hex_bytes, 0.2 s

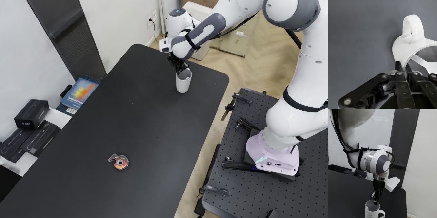R 77 825 730, 7 100 -4, 75 -8 -66, 6. Camera 944, 0 86 51, 100 0 0

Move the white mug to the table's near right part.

8007FB8038038027F5FFF
